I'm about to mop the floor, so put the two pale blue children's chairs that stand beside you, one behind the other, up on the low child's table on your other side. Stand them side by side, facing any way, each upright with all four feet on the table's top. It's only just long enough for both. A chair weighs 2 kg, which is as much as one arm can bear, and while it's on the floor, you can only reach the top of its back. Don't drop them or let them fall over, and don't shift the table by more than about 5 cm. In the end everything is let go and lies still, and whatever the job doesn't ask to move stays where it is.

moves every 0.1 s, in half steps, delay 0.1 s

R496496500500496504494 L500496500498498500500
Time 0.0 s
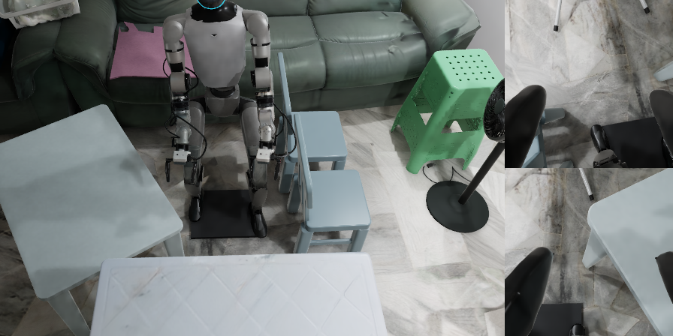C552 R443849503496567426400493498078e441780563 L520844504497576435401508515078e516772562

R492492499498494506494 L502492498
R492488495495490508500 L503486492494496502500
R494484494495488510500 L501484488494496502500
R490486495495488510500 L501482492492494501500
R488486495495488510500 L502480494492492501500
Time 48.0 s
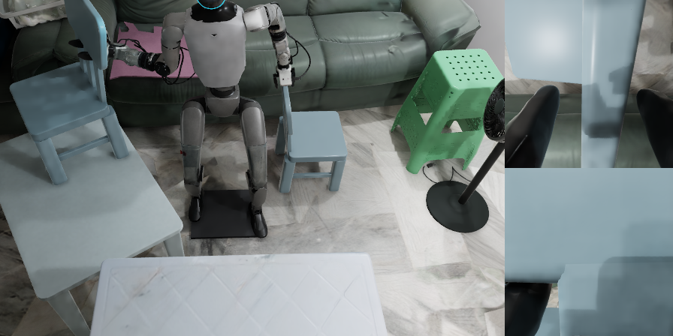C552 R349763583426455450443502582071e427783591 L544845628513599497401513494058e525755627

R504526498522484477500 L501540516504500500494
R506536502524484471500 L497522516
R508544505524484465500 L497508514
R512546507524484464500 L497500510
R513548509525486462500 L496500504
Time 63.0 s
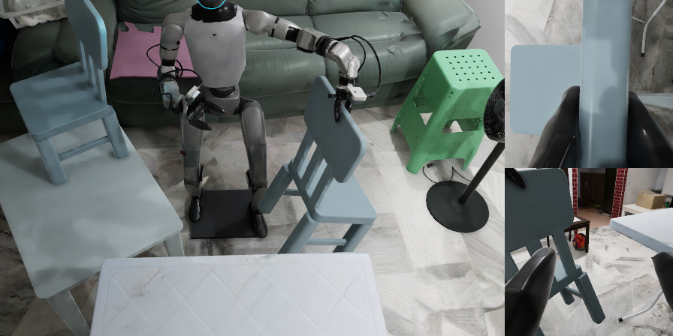C552 R479772510587497450450500413072e429783576 L578770509495580440406476477023e551732565

L434446442496522496490
L432444443496522496490
L429442445496524496490
L427440449496524496490
L423436453494526496490
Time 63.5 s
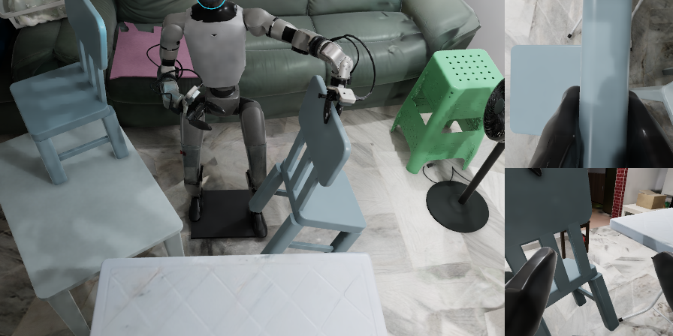C552 R479772510587497450450500413072e429783576 L567762500488580441404476488023e546728558

L419434457494526496490
L417434459494526496490
L412432464494528496490
L410430470494528496490
L407428476494528496490
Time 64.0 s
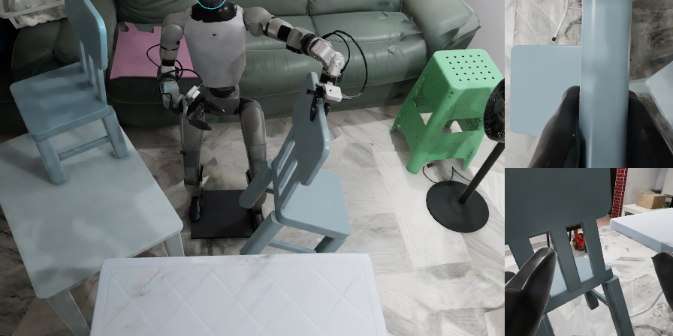C552 R479772510587497450450500413072e429783576 L554753494479579443403476501023e541722553

L405428478494528496490
L403428482494530496490
L403426486494530496490
L402426492494530494490
L406428496494528494490
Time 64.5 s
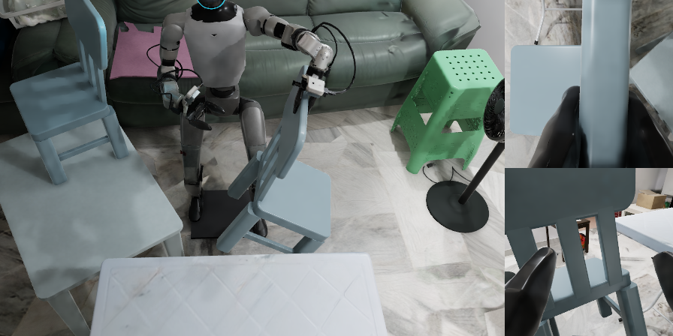C552 R479772510587497450450500413072e429783576 L541745492471579446404475515023e537718550

L410434500494524494490
L416438501494522494490
L420440503494522496490
L424440503494520494490
L430442503494518496490
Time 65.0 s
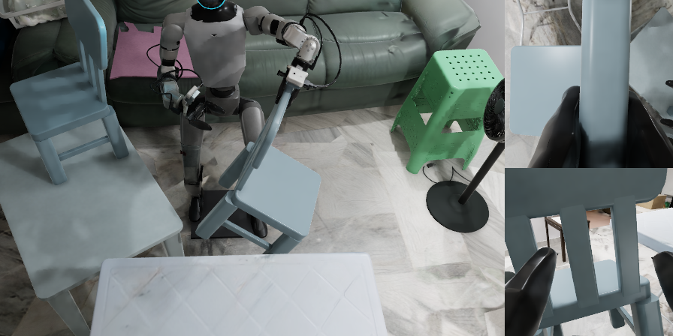C552 R479772510587497450450500413072e429783576 L526735492462579451408475530023e531712549

L435446506494516496490
L443450506494514496490e467460508
L447454507494512494490e467460508
L452458503494510494490
L456464503494510496490
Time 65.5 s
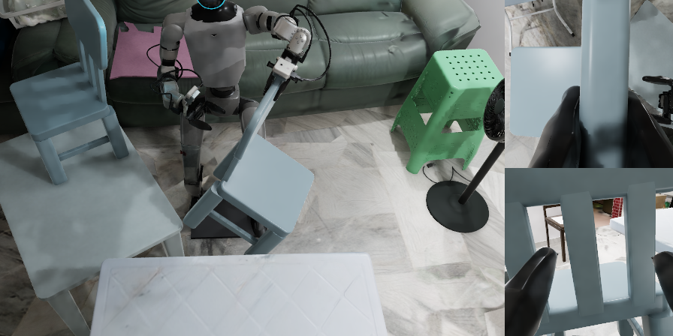C552 R479772510587497450450500413072e429783576 L517729493458579455411475539023e527707548

L460464503494508496490
L462462506494508498490
L464464504494506498490
L472466504492504497490
L476470502492502495490
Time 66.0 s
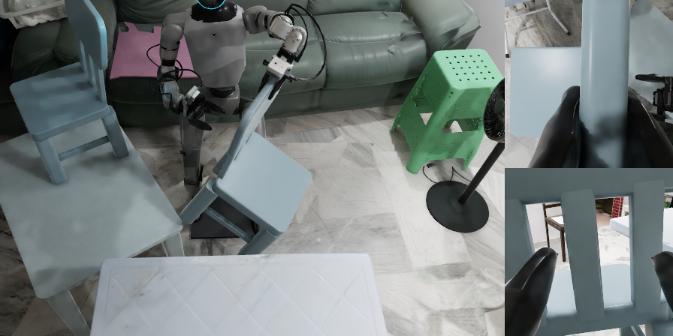C552 R479772510587497450450500413072e429783576 L514728493456579457413475542023e524706548

L480470503492502493490
L480472501494502494490
L480472503494502496490
L482476503494502498490
L492484501
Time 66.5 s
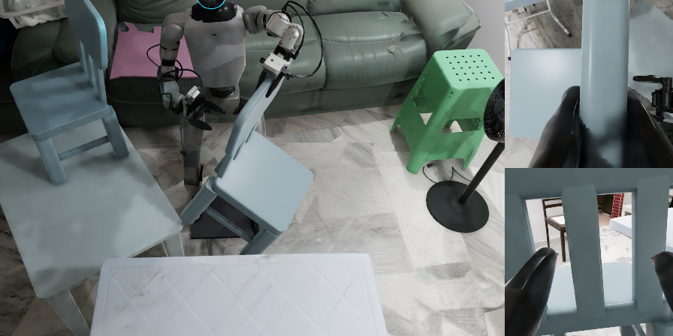C552 R479772510587497450450500413072e429783576 L512726493457579456413477543023e523705548

L494492500
L498496500
hold
hold
hold
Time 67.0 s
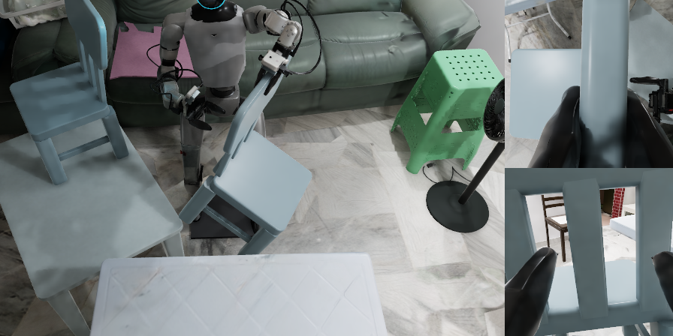C552 R479772510587497450450500413072e429783576 L511725494457578455413478544023e523704549

hold
hold
hold
hold
hold
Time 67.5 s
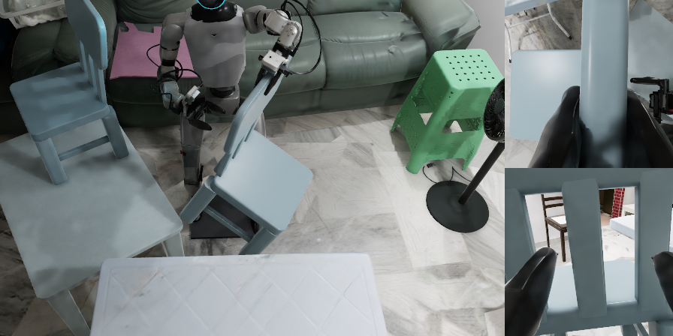C552 R479772510587497450450500413072e429783575 L511724494457578454413478544023e523704549

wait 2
R522498493496496502500
R545496487490492501500
R567498480486490503500
R576500477486490505500
R551504485492494505500
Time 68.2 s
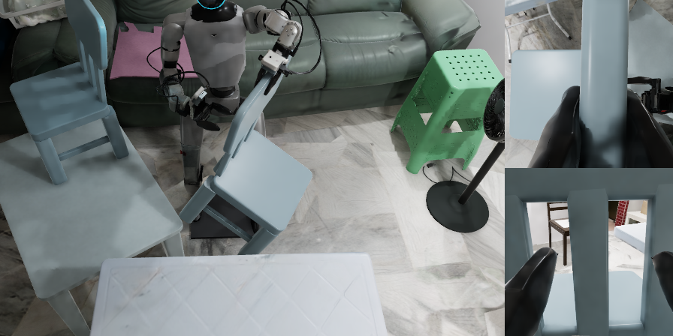C552 R487770507589494455455495411072e432783571 L511724494457578454413478544023e523704549

R551506483494496504500
R561502480494496504500
R553500481494496502500
R551504481
R552504477
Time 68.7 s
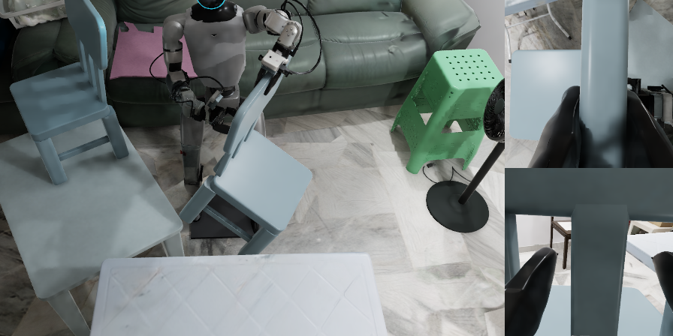C552 R499770503591493458458489410072e439780563 L511724494457578454413478544023e523704549

R551500479
R541504483
R535502484
R535500486
R529500490
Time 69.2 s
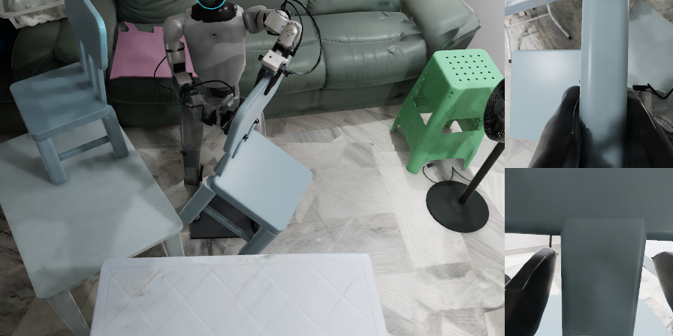C552 R508769498591494458458489410072e445777558 L511724494457578454413478544023e523704549

R518500495
R516498495
R518496495
R522496493
R520496495
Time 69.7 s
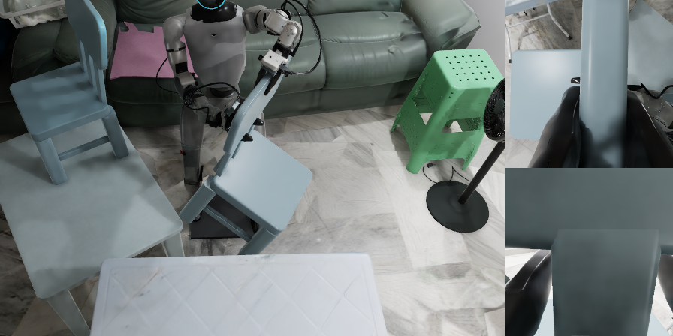C552 R512770497591494458458489410072e447776556 L511724494457578454413478544023e523704549

R520496495500500500500
R514496497
R510496499498500500460
R506496498498500502460
R506494500498500502460
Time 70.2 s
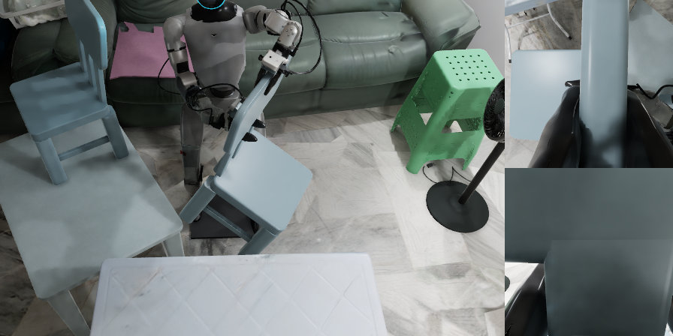C552 R514770496591495459458490410052e449774555 L511724494457578454413478544023e523704549

R498494494498504500460
R498494494498504500460
R500494494498504500460
R500496496
R500496496
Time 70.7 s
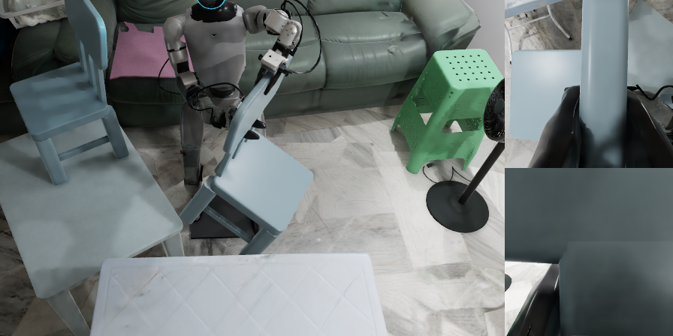C552 R515770496591495459459489410046e449774555 L511724494457578454413479545023e523704549

R500496498
R498496498
R498496498
R500496498
R500496498
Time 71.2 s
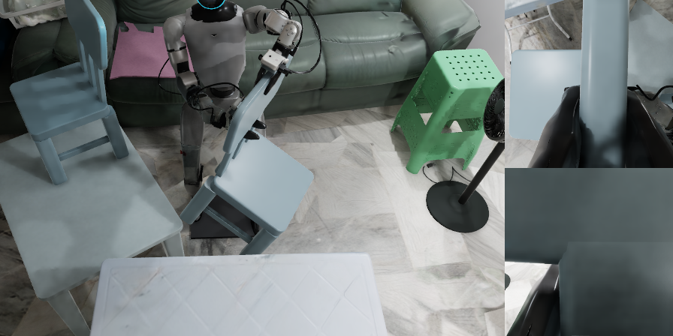C552 R515770496591495458458489410046e449774555 L511724494457578454413479545023e523704549

R498496498
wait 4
R500486500
R500476500
R500468500
R500460500
R502456500496498494490 L502504498
R502452500497498492490 L502506498
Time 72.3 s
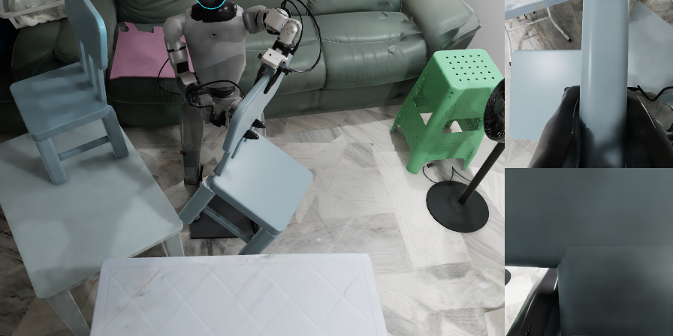C552 R514769496591500458458490410046e449774555 L511723494457577453413478545023e523704549

R504450500495498492490 L502510498
R504448500495498490490 L500512498
R504446500493498490490 L500512498e494494502
R504444500491498487490 L502512498e494492504
R504446498491498487490 L502516498504500498504
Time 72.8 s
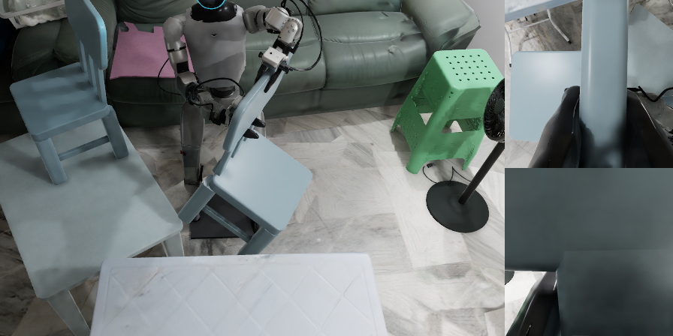C552 R514769496591503458458491410046e449774554 L511722494457577452413478544023e522703550

R504448500489498487490 L502518498
R504448500489498487490 L502518498
R504446500489498487490 L502516498
R504446500489498487490 L502516498
R504450500489498487490 L504516498506500498506
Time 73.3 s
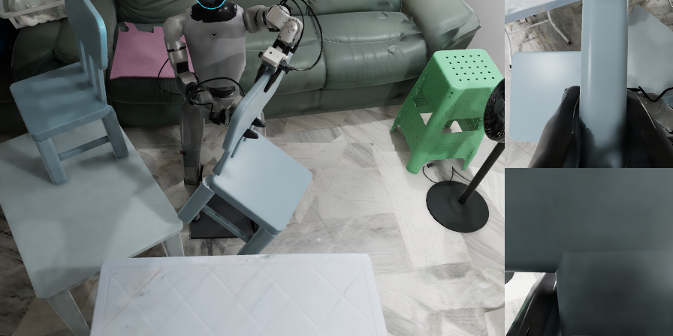C552 R514769496591503458458492410046e449774554 L511722494456576452413478545023e522702550

R504454500489498485490 L502516498506500496500
R504458500489498485490 L504516498504500496508
R504462500487498485490 L502516498
R506466502489498487490 L502514498504500498514
R506470504489498487490 L502516496504500498506
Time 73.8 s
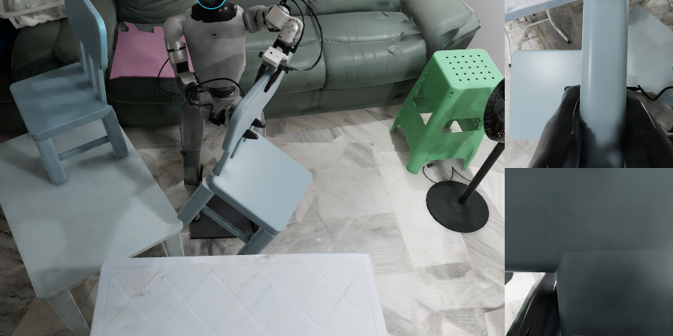C552 R513769495590503456457492410046e449774554 L511722494456576453413477545026e522702550

R509466511487494489490 L506514496502498496518
R519454517483488487490 L504510498502500496513
R523442520479486487490 L500506498500500498531
R525436520479486485490 L498504500502502500523
R523434520479488485490 L498502498500502498513
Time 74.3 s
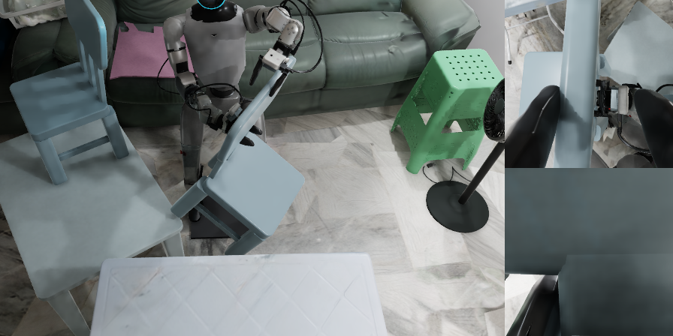C552 R511775493588507453453495412046e448775555 L511723494457577454413477544060e522702550

R525430522477486484490 L502502500
R525430522477486484490
R525430522479486485490
R523434520479486487490
R519442515483490487490
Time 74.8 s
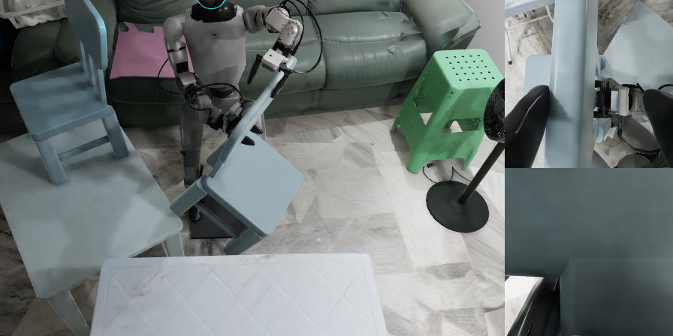C552 R512774494588505454454495411046e449775555 L511723494457578454413478544068e522702550

R512456507487496489490
R504474502492500493490
hold
R496514496
R496514498
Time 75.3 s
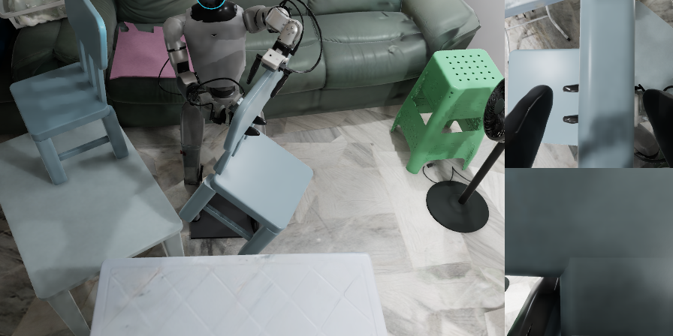C552 R515765496591495458458489410046e450774554 L511723494456577454413477544068e522702550

R496508498
R498504500
hold
hold
hold
hold
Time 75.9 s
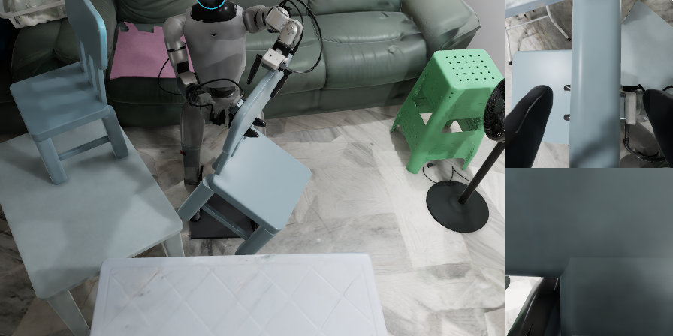C552 R514767495590497457457490410046e449774555 L511723494457578454413478544068e522702550

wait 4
L498494496496498502500
L495488492492498505500
L487478487485498509500
L483472483481498511500
L481464481477498515500
